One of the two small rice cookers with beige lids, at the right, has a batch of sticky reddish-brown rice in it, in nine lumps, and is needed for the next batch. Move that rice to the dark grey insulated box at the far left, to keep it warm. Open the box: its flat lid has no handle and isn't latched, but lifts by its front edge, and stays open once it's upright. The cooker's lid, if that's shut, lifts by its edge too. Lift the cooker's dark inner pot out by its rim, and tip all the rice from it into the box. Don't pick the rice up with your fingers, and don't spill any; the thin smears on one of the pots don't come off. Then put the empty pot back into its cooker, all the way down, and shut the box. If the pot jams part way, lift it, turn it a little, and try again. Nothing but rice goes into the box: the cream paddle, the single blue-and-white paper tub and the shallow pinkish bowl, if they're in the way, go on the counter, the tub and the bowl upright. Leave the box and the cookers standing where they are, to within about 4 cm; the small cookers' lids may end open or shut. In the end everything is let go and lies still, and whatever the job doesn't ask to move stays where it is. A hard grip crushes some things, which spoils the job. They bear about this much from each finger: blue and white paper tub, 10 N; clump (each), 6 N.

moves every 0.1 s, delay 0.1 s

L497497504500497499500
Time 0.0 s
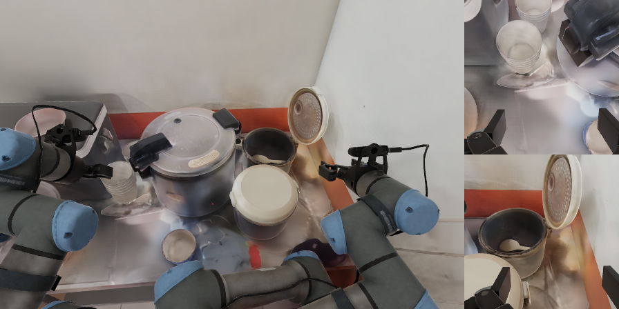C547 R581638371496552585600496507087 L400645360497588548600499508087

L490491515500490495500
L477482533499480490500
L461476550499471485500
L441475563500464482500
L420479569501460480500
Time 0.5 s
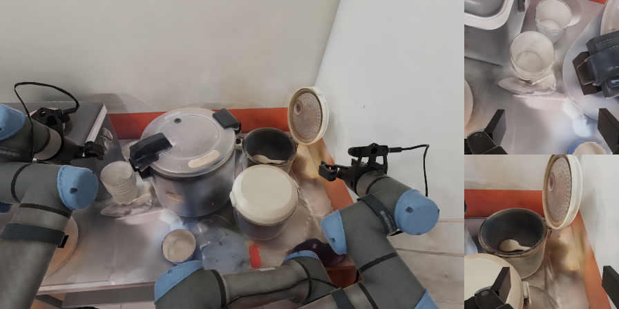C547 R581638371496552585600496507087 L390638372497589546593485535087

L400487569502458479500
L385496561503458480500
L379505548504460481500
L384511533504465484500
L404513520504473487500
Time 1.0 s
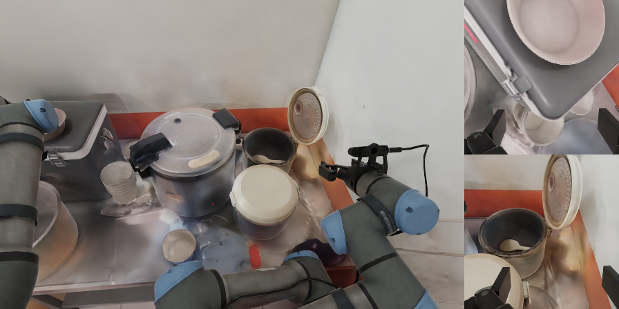C547 R581638371496552585600496507087 L346634397494588548550461578087

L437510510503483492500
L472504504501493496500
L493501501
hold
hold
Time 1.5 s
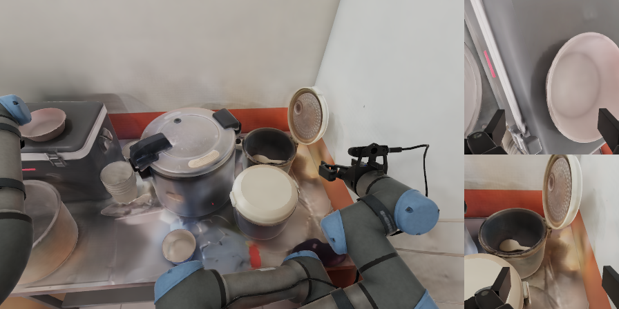C547 R581638371496552585600496507087 L319637401492587549523453585087

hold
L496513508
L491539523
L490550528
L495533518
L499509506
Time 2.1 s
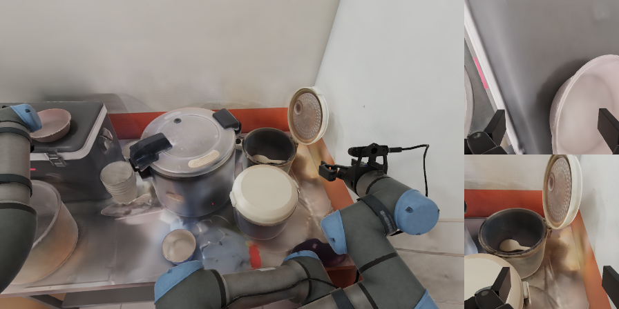C547 R581638371496552585600496507087 L316650408492587549523453585087

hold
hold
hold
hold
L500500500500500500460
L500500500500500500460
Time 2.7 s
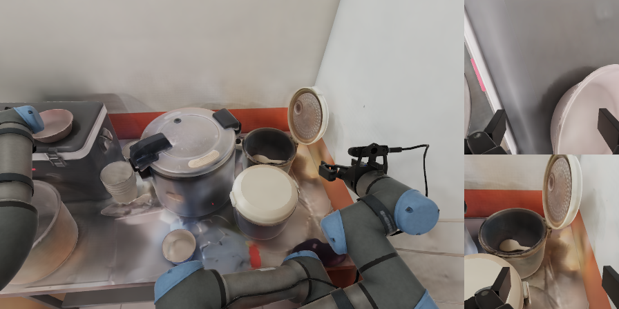C547 R581638371496552585600496507087 L316651409492587549523453585087

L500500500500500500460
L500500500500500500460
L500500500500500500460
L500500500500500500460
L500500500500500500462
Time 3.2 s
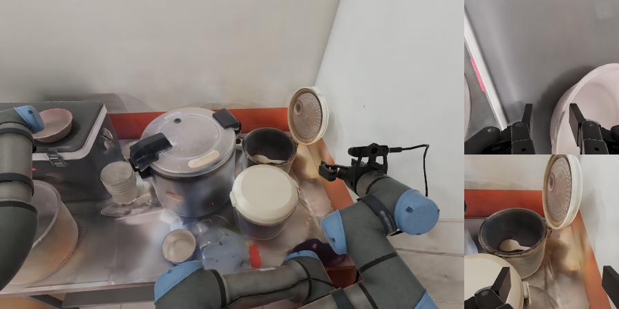C547 R581638371496552585600496507087 L316651409492587549523453585030

L500501500500500500477
L500501499500500500490
L500501499500500500493
L500501499500500500494
L500501499500500500494
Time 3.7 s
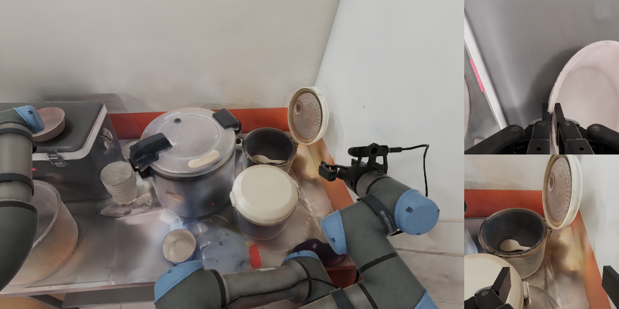C547 R581638371496552585600496507087 L316650409492586550524453585006

hold
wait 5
L500496499
L500491499
L500484499
L500480500
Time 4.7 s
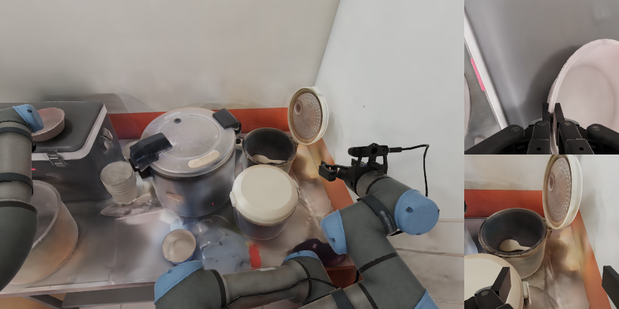C547 R581638371496552585600496507087 L316649409493587549523453585006

L499473500
L499468500
L499477500
L500491500
hold
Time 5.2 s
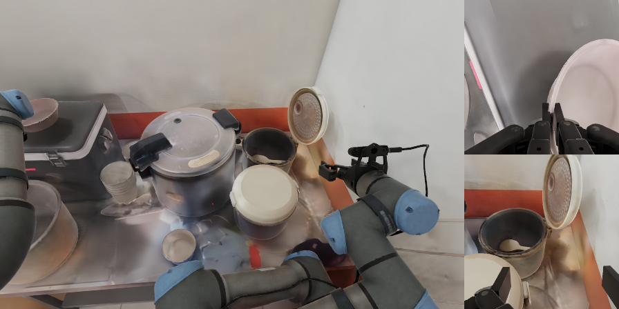C547 R581638371496552585600496507087 L316638409492587550523453585005

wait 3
L506499494500502500494
L522498478499507500494
L544497454499514501494
L564499433499520501494
L576506418499524501494
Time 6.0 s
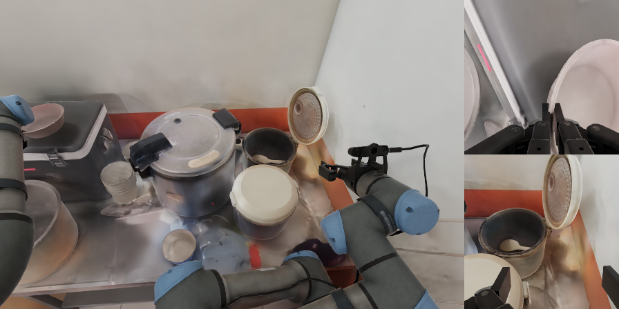C547 R581638371496552585600496507087 L327639398498587549533454583005

L581515411500525501494
L578523411501525501494
L569528419502522500494
L554526436501518500494
L535519459501511500494
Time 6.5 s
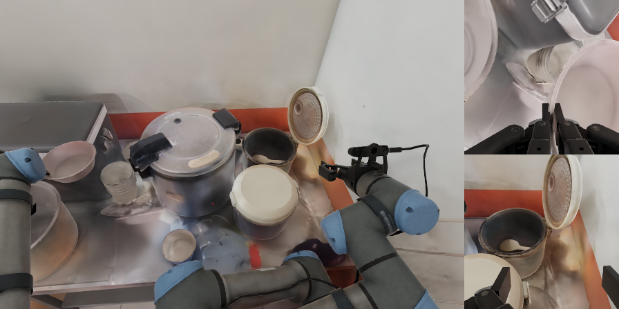C547 R581638371496552585600496507087 L362648361515587547562455564005

L515508482500505500494
L504502495
hold
hold
hold
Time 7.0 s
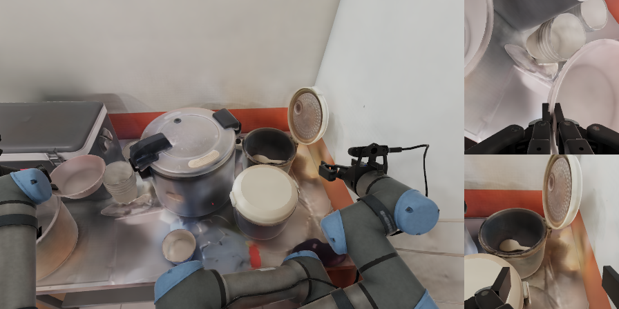C547 R581638371496552585600496507087 L368651354518587546566454560005

L500506503500502501494
L501526510500506501494
L503556519499512501494
L508584523499517501494
L513604520499521501494
L520615510499523501494
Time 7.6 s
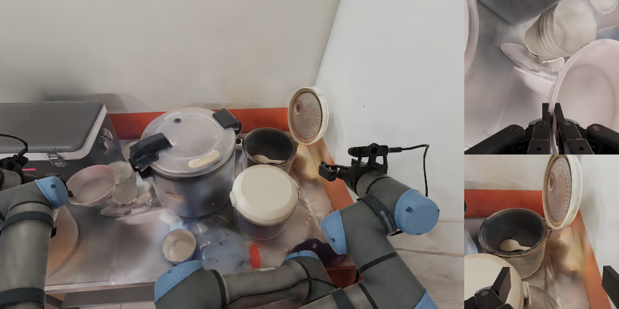C547 R581638371496552585600496507087 L370674360524588542575456549005

L526618497499525501494
L531611483500524501494
L532598473501523500494
L531580468501519499494
L525559471500515499494
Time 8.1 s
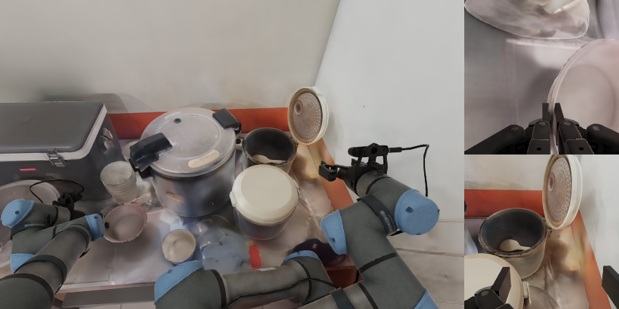C547 R581638371496552585600496507087 L383724356537588530588457518005

L517535480500509499494
L507515491500505500494
L502503498
hold
hold
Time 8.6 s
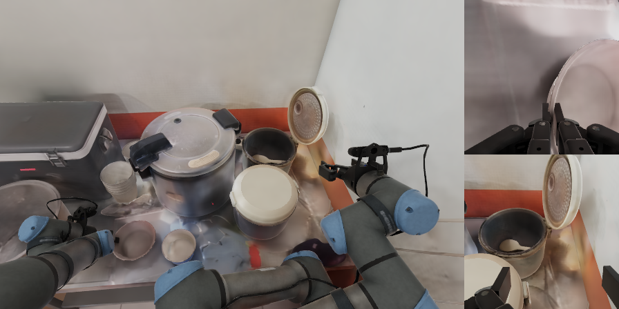C547 R581638371496552585600496507087 L388736349541588526590456507005

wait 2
L500505500
L500515500
L500519499
L500513499
L500504499
